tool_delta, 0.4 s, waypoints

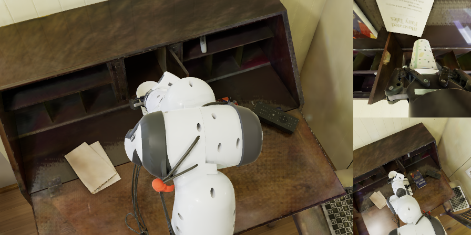R -100 1064 802, -22 71 66, -95 0 -32, 84. Camera 1198, -1 83 56, 100 1 0

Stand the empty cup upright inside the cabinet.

R456483573502499502499
